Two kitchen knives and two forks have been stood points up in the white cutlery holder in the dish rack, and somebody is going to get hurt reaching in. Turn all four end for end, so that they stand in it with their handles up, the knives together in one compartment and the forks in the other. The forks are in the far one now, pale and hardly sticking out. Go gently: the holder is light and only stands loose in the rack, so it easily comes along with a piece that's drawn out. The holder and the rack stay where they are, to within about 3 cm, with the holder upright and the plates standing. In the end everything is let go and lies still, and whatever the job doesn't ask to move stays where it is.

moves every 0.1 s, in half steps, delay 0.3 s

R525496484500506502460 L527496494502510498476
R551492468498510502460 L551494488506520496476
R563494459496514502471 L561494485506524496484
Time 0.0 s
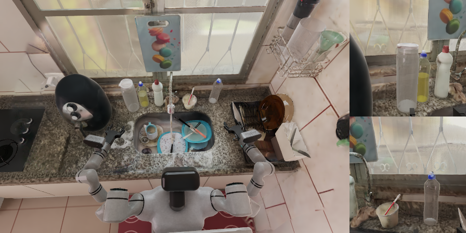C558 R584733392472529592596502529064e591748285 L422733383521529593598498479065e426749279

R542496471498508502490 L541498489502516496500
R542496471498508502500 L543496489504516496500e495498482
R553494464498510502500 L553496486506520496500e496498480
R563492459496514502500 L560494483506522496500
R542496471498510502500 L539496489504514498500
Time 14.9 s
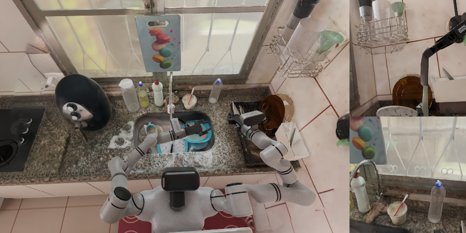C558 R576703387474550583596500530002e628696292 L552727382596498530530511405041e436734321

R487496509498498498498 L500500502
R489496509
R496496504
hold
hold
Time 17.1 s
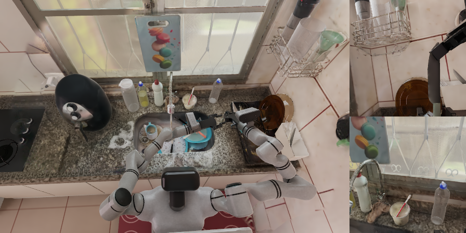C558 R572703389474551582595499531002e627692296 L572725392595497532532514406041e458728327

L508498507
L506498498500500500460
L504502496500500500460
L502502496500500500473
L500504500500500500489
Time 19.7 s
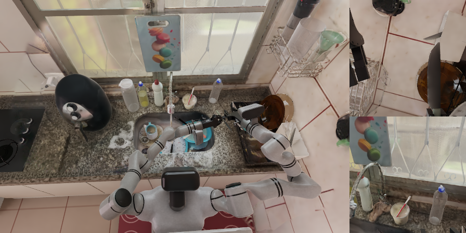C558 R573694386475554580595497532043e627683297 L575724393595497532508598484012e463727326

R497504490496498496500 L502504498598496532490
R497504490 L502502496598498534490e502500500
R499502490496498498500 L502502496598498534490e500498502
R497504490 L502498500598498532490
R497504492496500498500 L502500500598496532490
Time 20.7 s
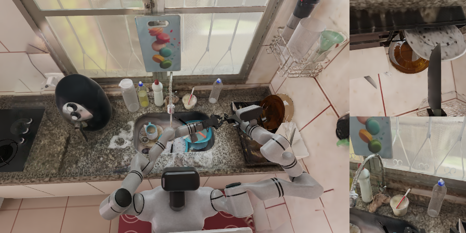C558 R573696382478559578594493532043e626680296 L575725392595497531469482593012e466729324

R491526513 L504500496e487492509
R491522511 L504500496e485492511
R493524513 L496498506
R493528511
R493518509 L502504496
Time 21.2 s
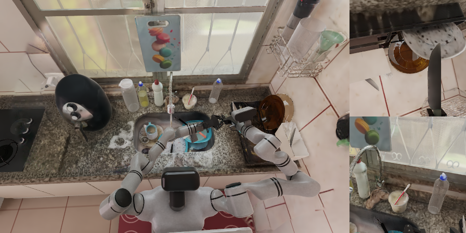C558 R572705387478559578594492532043e627684298 L576725391595496531469479593012e465728325

R491514507
R493512508
R494512506 Le487492511
R494512506 Le485490511
R492514505 L498498504
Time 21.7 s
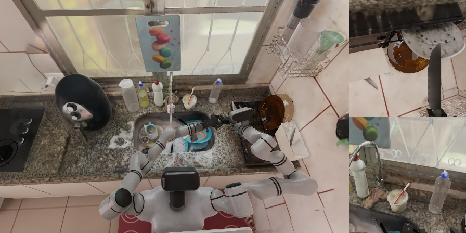C558 R571711389478559578594492532043e626688299 L576725392595496531469479593012e464728326

R494512506
R494506502500498502460 L502502496
R494502500500498502460
R496502500500498502469
R498502500500500500489
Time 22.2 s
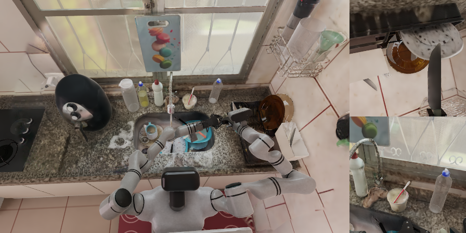C558 R571714391478559578594492532037e626690300 L575725392595496531469479593012e463727327

R496502498500500500493
R496500498500498500493
R496500498500498500493
R496502498
hold
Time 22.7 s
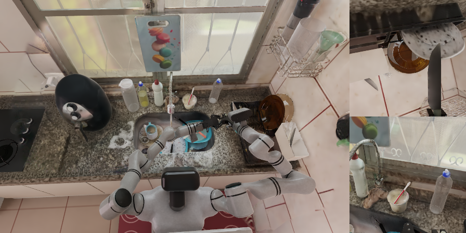C558 R571713391478559578594492533008e626690300 L576725392595496531469479593012e462727327

hold
hold
L498500502500500500529
L498500500500500500529
R502500500 L471502490498500500524
R512496503 L444502477498500500506
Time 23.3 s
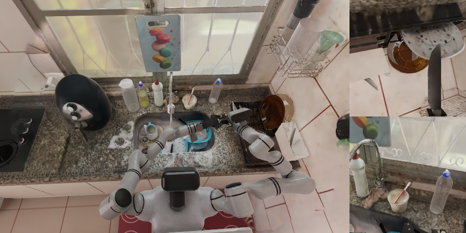C558 R570714391478559578594492533008e626690299 L576725392595496531469479593014e461727327

R512494501502502502493 L435508489
R533488487506506506493 L454508496500498502500
R554484474507508509493 L474504494498502500500e466496503
R567488467507510511493 L481502490
R548496476503508508493 L484500497496500500500
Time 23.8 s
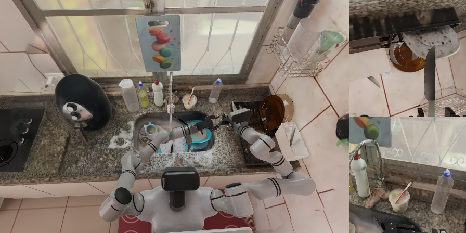C558 R571713390477557579594493533008e627692297 L567725389595497531469480593040e452730326

R548496476503508510493 L490500497
R554486472507508511493 L492500493498502500500
R569486467507512513493 L491500491496502500500
R546494476505508508493 L492500493
R548492478505508510493 L492500495498502500500
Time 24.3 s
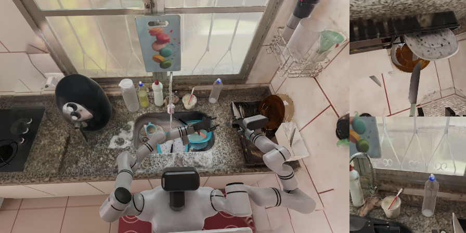C558 R584708384477550584596499527008e627701284 L563725387595497530470481593040e446730326

R557486470507508511493 L492502493
R569484467507510513493 L493502489496504500500
R544494475503508508493 L494500494
R544494475505508508493 L492500495
R553492466509508507493 L493500491496502500500
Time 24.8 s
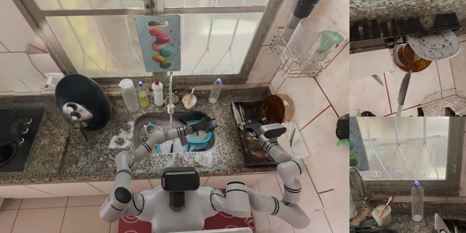C558 R598704377479542588598505521008e624711273 L561725386596498529471484594040e444730326

R567492461509512511493 L491502491
R544496473505508508493 L494500496
R542498473506510506493 L494502496498502500500
R551496464508510505493 L493500491496502500500e486492505
R566496457509514507493 L491500491e482490505
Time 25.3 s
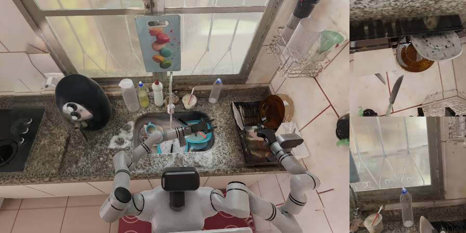C558 R611701369483534592598511514008e620717265 L560725384596498528472486595040e441729326

R544498471506510504493 L492500495498502500500
R542500471506508504493 L492500495
R553496464510510505493 L493500491496502500500
R566498457511514507493 L491500491
R541500469506508504493 L492502495
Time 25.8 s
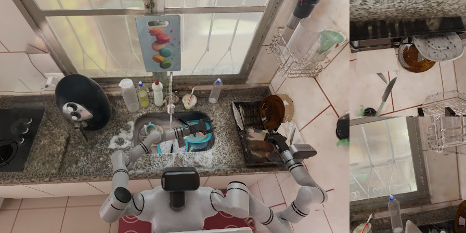C558 R622700361490527596599513507008e615722260 L558726383596499527473488596040e439728326

R541498469506508506493 L494502496496502500500
R551494464510510505493 L493500491
R564496457509514507493 L491500491496504500500
R542500471506508504493 L494502494
R542498471506510504493 L492502493
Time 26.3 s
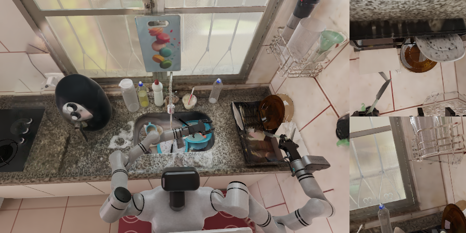C558 R635699353497519598599517500008e611725257 L557726381597499526474491596040e437728326

R553496466506514506493 L491500491496502500500
R559496463506518506493 L491500491
R559498469502524504493 L489500491496502500500
R562502471496530504493 L489500487494504500500
R562502477492536503493 L487502487494504500500
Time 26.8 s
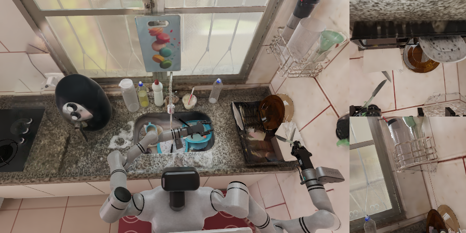C558 R648698344507513599597522490008e609726254 L555726380597500524476493597040e434727326

R556502480490536503493 L487502487496504500500
R533502489492522501493 L491502491
R529500490492518501493 L492500493496502500500
R529500492492520501493 L493500491
R529500492492520499493 L493500491
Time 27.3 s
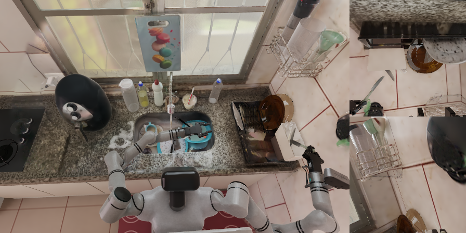C558 R662698339532518593590526464008e607725250 L552726377598500522478497598040e431727325

R525500494492516499493 L495502492498502500500
R514498495496508498493 L496502496
R512498497496506498493 L496502496
R514500495496510502493 L496500496498502500500
R516498495496510500493 L496500494
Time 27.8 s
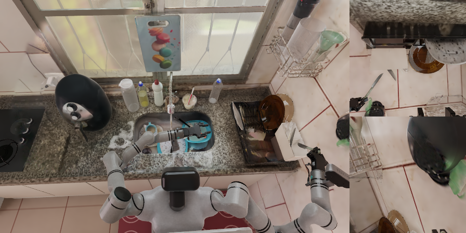C558 R668698337545524586583525450008e608722248 L551726376598500521479498598040e430726325

R516498495496510498493 L496500496496502500500
R516500495496510500493 L496500496
R508498497496506500493 L498500496
R504498498 L498500496
hold
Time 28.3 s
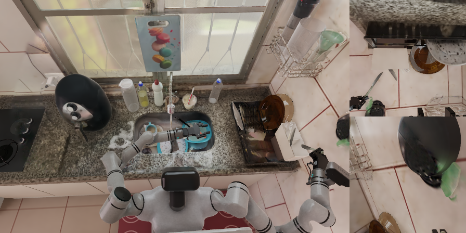C558 R671698336551527582578525443008e609720248 L550726376598501520480500598040e429726325

hold
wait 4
R508530505497504508493
R515558511495506516493
R511544511497504514493
R513542511499504514493
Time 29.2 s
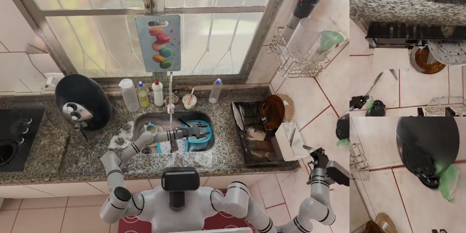C558 R672699336553528580577525441008e609719248 L549726375598501520480501598040e429726324

R515558513497504518493
R511544511497504514493
R509536509499504512493
R511538513499504512493
R509540511497504512493
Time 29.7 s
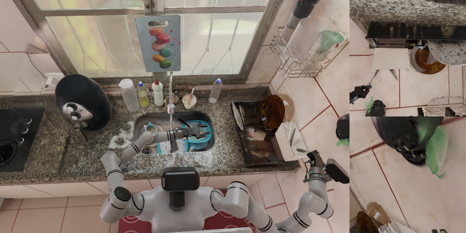C558 R676713338552539576570532436008e610721250 L549726375598501520480501598040e429726324

R507528509499502508493
R506522506500502506493
R506520506500502506493
R504516506500502506493
R504514506
